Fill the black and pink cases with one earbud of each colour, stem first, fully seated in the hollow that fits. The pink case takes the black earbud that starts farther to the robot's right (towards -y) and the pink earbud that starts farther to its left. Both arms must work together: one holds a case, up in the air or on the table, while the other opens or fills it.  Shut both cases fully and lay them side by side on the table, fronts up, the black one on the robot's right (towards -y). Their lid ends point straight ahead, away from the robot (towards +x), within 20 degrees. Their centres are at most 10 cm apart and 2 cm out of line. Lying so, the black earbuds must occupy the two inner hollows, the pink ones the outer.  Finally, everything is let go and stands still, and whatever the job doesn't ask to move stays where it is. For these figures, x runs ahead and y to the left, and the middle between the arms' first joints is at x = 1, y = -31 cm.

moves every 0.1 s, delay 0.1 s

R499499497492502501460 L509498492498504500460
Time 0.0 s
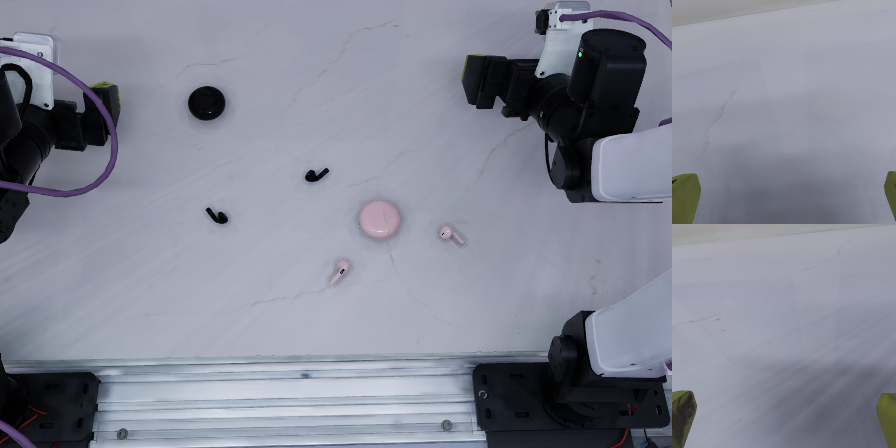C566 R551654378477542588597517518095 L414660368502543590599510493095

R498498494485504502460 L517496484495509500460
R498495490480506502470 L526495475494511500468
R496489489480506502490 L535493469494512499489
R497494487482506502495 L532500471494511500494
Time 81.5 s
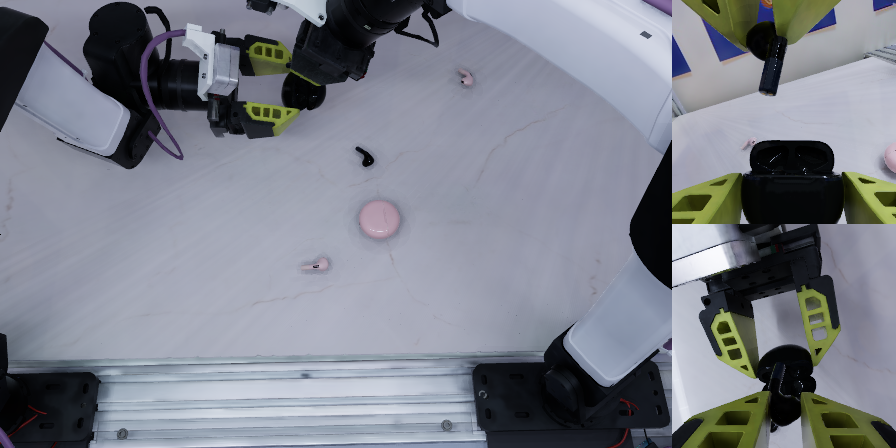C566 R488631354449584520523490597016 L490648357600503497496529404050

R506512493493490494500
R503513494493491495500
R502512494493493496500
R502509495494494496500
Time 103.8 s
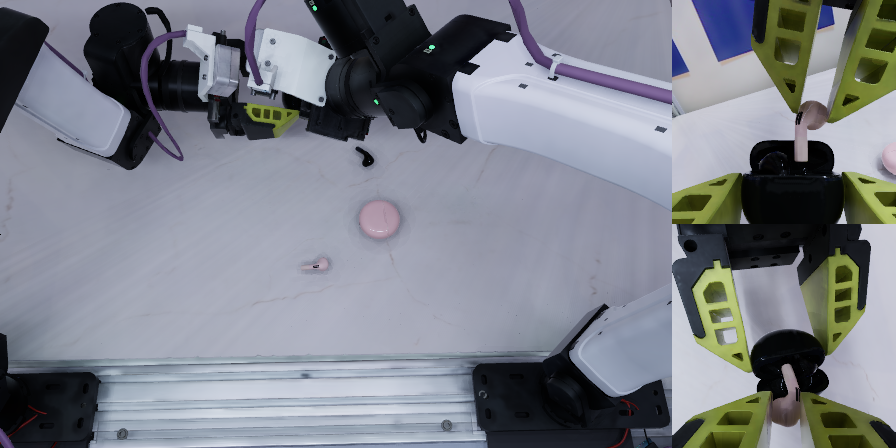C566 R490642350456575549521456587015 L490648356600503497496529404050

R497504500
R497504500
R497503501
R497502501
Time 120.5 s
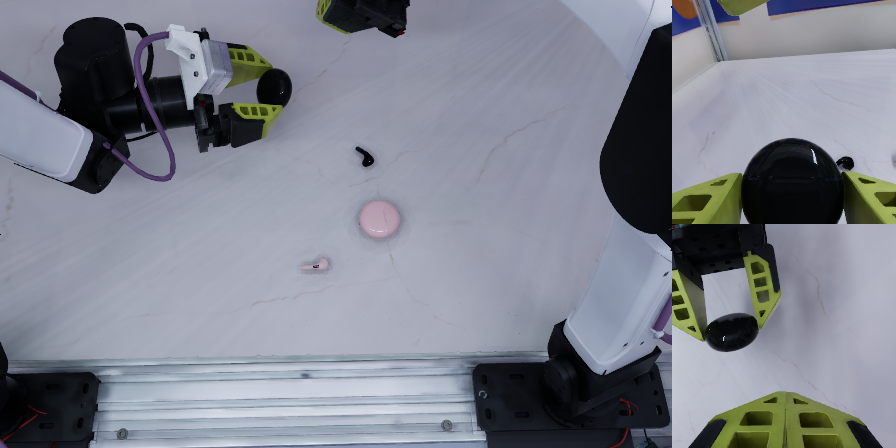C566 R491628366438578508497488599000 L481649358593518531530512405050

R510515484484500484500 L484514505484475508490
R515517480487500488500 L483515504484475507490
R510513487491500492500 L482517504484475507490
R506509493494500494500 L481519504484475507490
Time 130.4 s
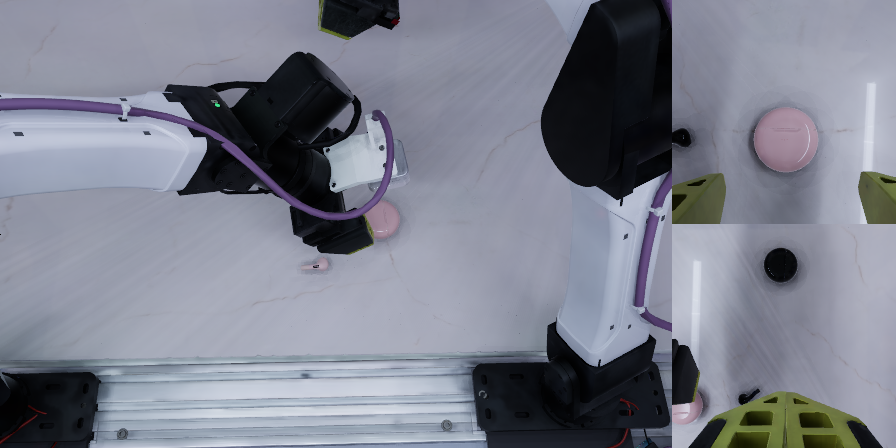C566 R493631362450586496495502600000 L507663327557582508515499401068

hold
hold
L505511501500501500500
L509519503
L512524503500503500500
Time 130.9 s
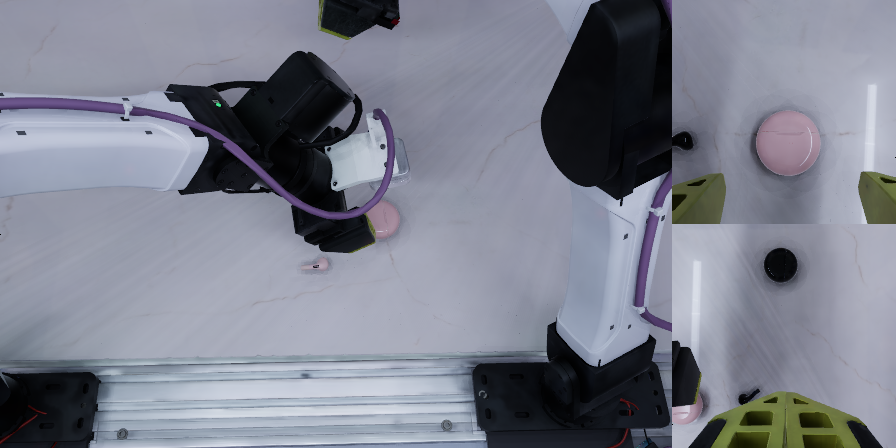C566 R493631362450586496495502600000 L508664327557581508515499401068

L512520502500503500500
L511509501501503498500
L511504501502502498500
L509504500502502498500
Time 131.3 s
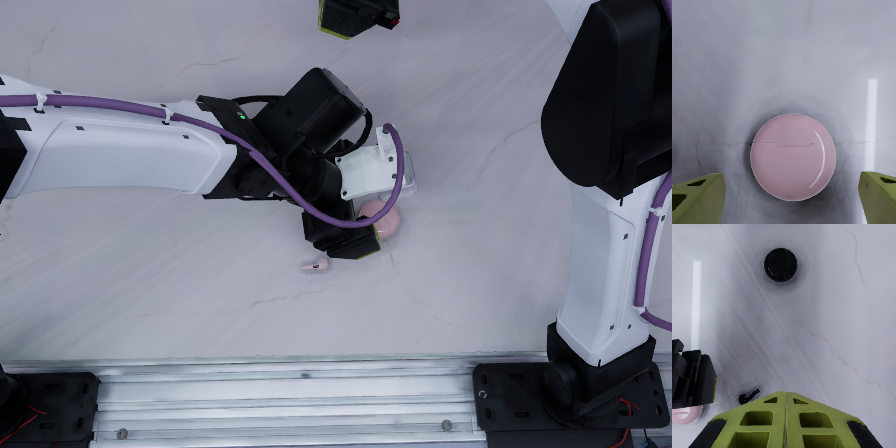C566 R493631362450586496495502600000 L510671328556582506514498401068

L508507499
L506509498
L505508497
L505508498
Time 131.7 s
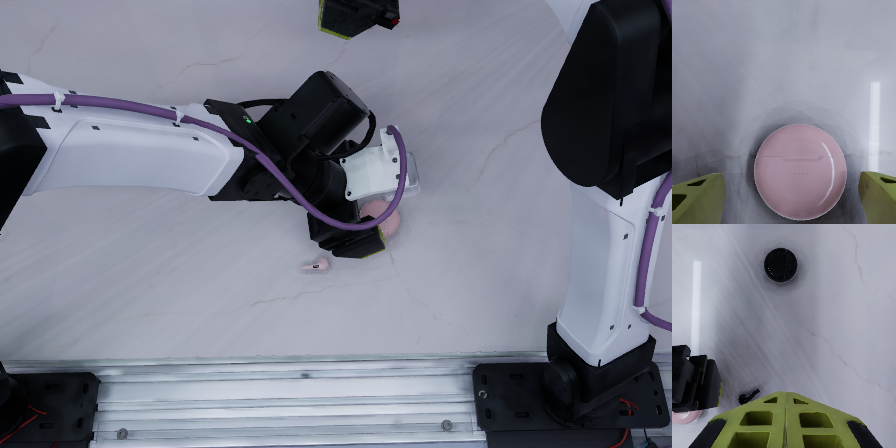C566 R493631362450586496495502600000 L511673329557582507513499401068

L505508497
L504508497
L503505496
L503503496
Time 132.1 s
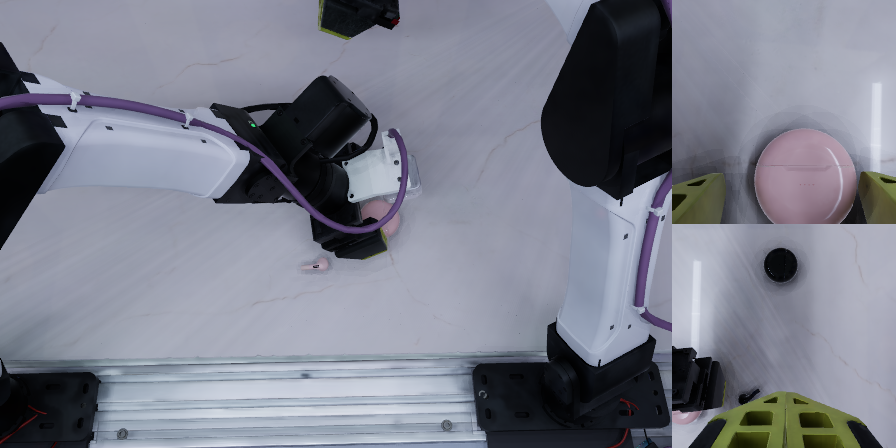C566 R493631362450586496495502600000 L512675330558581507513499401068

L502502496
L502502495
L502502495
L501502495
L501502496
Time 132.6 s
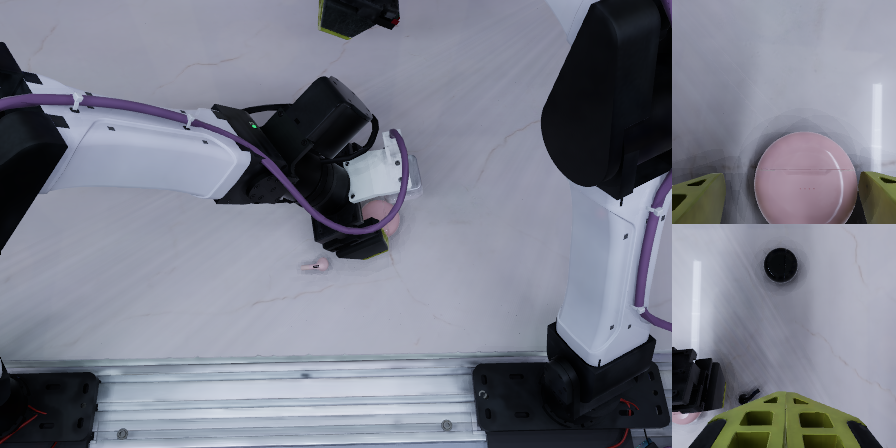C566 R493631362450586496495502600000 L513675330558581507513500401068

L500502498
hold
hold
hold
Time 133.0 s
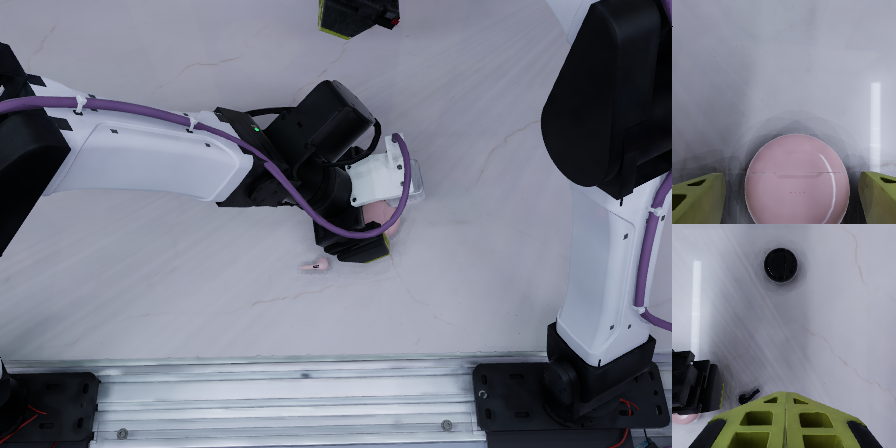C566 R493631362450586496495502600000 L513676329558581507512499401068

hold
L499500500500500500460
L499500500500499500460
L499500500500500500460
L499501500500500500460
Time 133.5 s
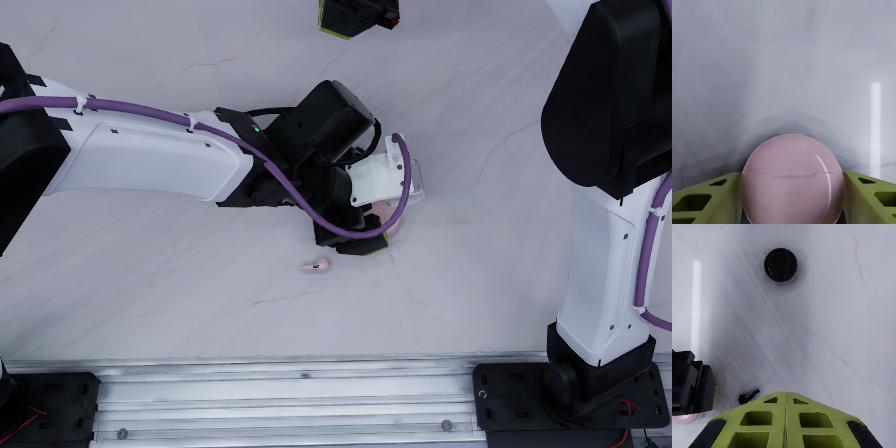C566 R493631362450586496495502600000 L513676329558581507512500401049

L499501500500500500460
L499500500500500500460
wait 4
L497487503502502494490
L494474507504504487490
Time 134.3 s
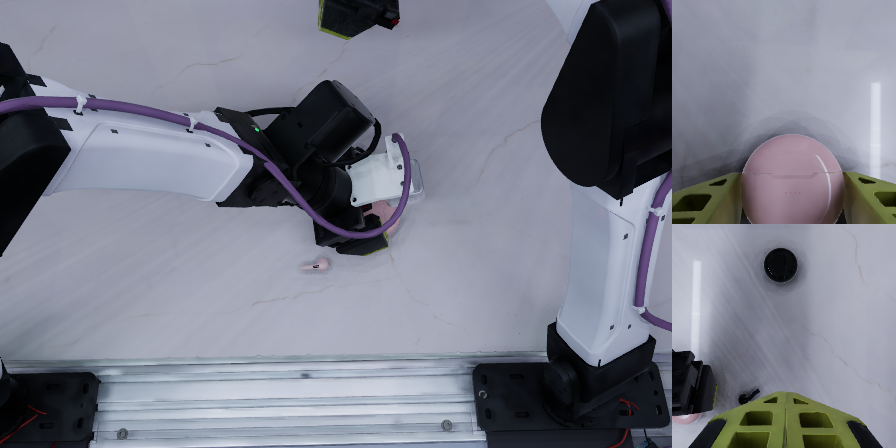C566 R493631362450586496495502600000 L513676329558581507512500401050

L488464513506506481490
L483453521508508477490
L492454521508507479490
L494451522510509476490
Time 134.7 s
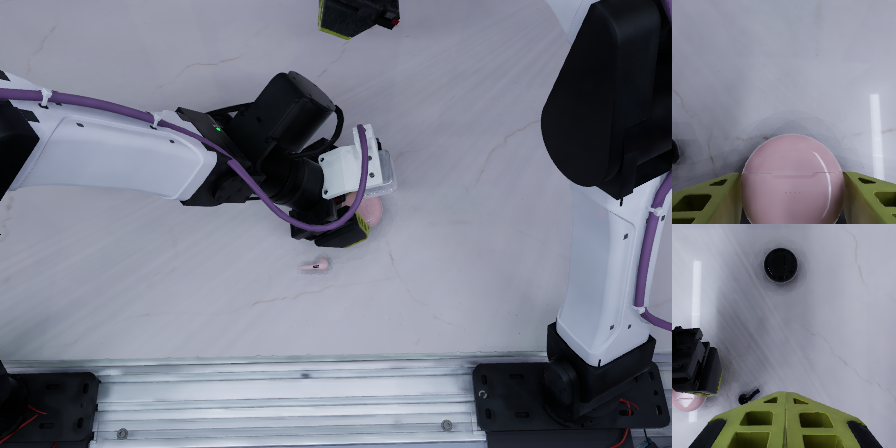C566 R493631362450586496495502600000 L507673332567574507510501401050

L492452521511511475490
L492460514509511479490
L488458521510510477490
L487455522512511474490
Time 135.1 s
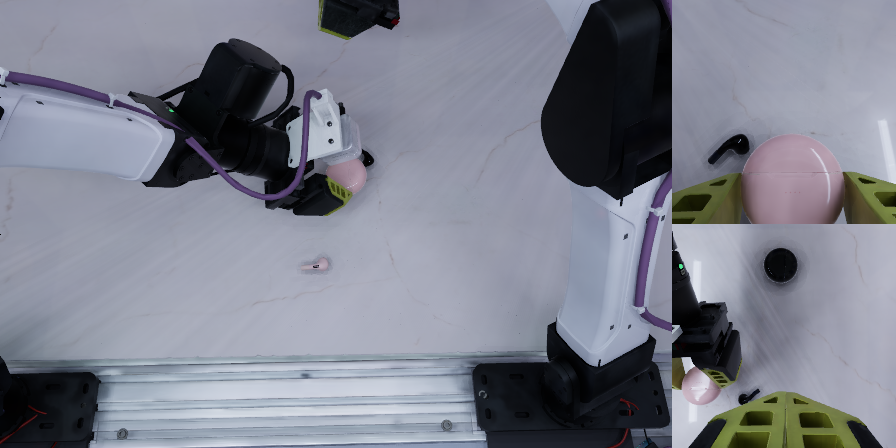C566 R493631362450586496495502600000 L503666340579561508507505400050

L489460516510510478490
L486461519511511477490
L485462519512513475490
L481466520512514472490
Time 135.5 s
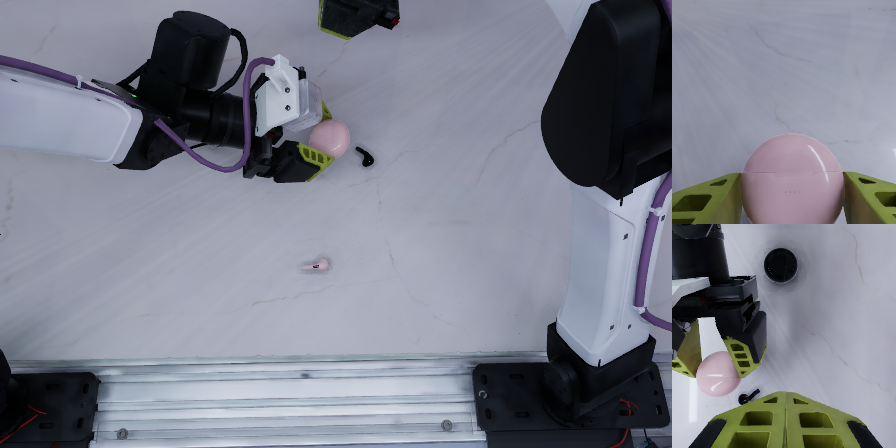C566 R493631362450586496495502600000 L498657348590543508503512401050

L476474522511513472490
R496497492506502499500 L481479514511514472490
R491493484512504498500 L486477506511515472490
R487496475517505496500 L493477499509512479490
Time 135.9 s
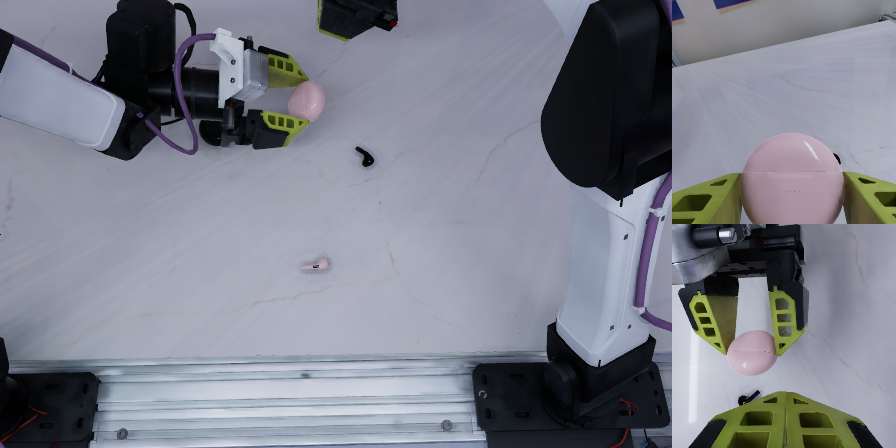C566 R491634360450587496495502600000 L491654357599515504500522403050

R488490479521507497500 L496476496507509486490
R491488490523509498500 L498474497507506492490
R497490504519510499500 L498481499504504495490
R501498512516509499500 L498489501502502498490
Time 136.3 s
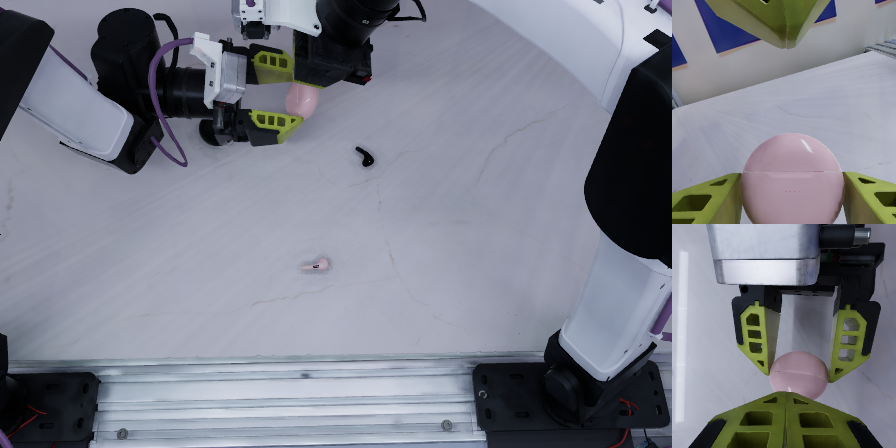C566 R486634349453588507495489599000 L491650356600505497496529404050

R502502515514508499500 L498492503
R504503512512507498500 L498494504
R503498510512506499500 L498495504
R502495509512506500500 L499496503
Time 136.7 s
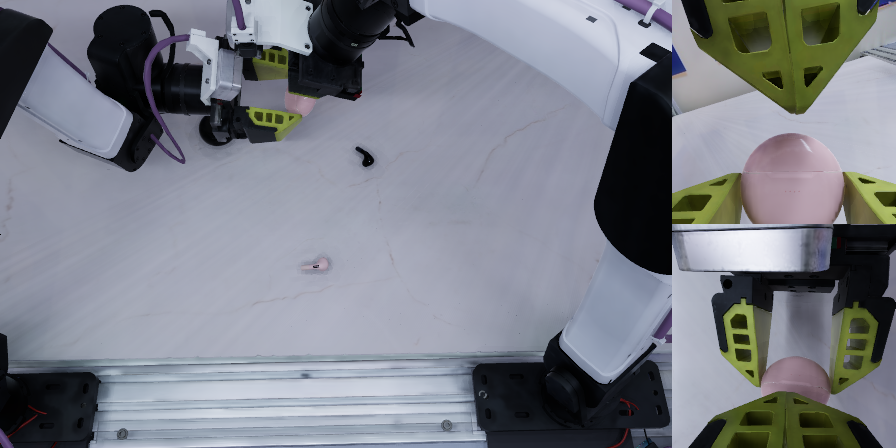C566 R485639350455588513498484599000 L490648356600504496495529404050

R503495508512505500500 L499497501
R503495508511505500500 L500497501
R503494508511505500500 L500498500
R504491509510505500500 L500498500
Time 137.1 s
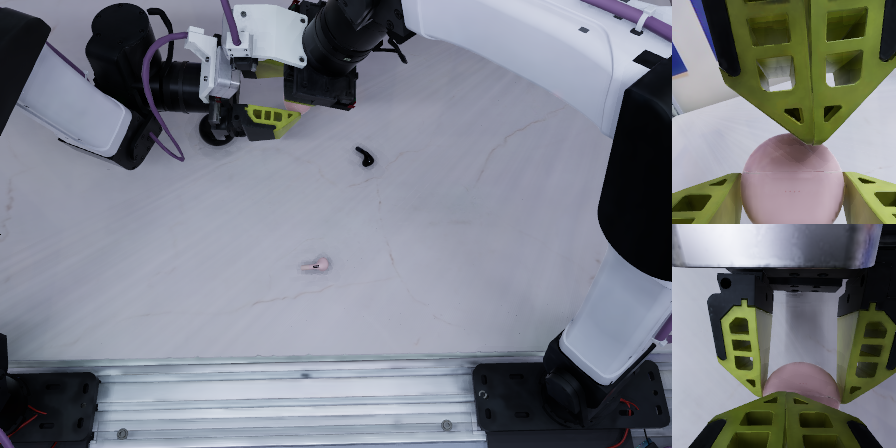C566 R484642350456588516499481598000 L490648356600504496495529404050

R505489508509505501500
R506487508508504501500
R507487507508504501500
R507487507508504500500
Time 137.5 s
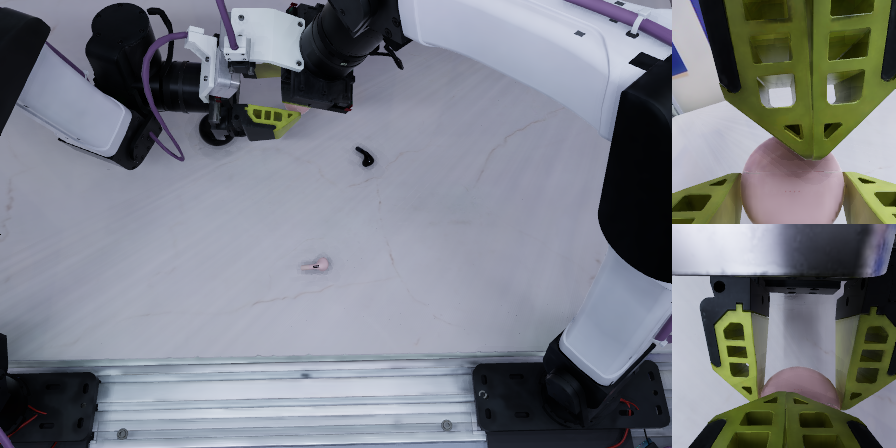C566 R484642350455588518499479598000 L490648356600504496495529404050

R507488506507504500500
R506489506506503500500
R504494504504502500500
R502499503
